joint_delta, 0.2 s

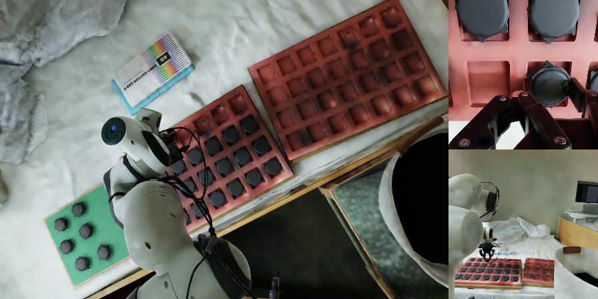R joints 30 62 7 -80 -11 142 13, 417 -564 49, 0 2 -100, 87 50 1, 46. Camera -6 -457 1137, 20 -8 -98, -98 -2 -20

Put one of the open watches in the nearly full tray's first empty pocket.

R503503496501497507502460
